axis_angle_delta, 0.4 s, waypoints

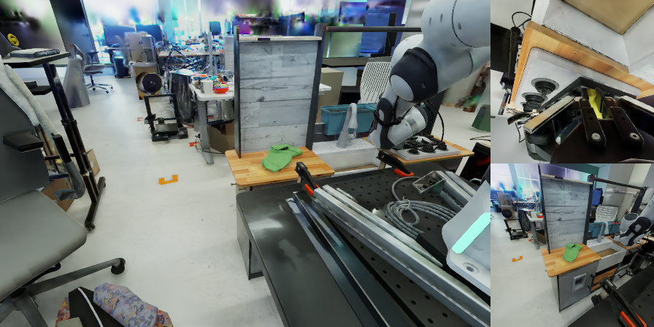R 673 -497 40, 30 -60 -74, 87 49 -4, 14. Camera -139 415 497, 85 -22 -49, -25 -97 0

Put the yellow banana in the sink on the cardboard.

position: -0.2 0.2 1.4; rotation: -0.74 -0.27 0.61 0.7; gripper: 0.0
